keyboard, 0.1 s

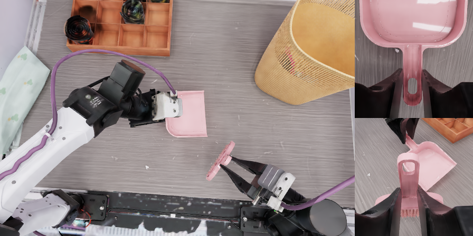R 117 538 -7, -80 15 58, 58 -4 81, 22. L -67 641 129, 58 81 6, 6 3 -100, 25. Camera 751, 0 98 18, 100 0 0

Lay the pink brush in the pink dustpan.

R> a7 f5 w7 k1 q2 l3 x22 L> a1 f11 x25
